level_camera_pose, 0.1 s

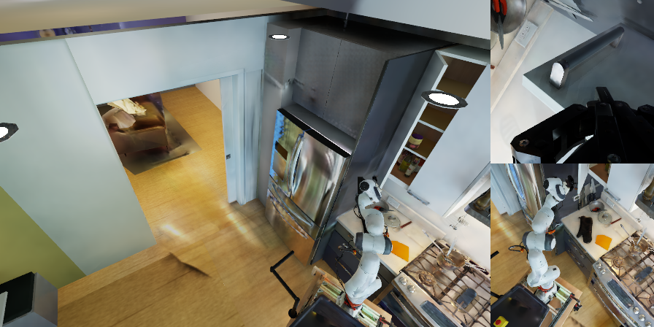R 1101 1431 1408, 67 49 56, 2 -77 64, 0. Camera 2027, 0 65 76, 100 0 0
R775858602567549556502423564000

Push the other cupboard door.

R783855603569544558496422563000
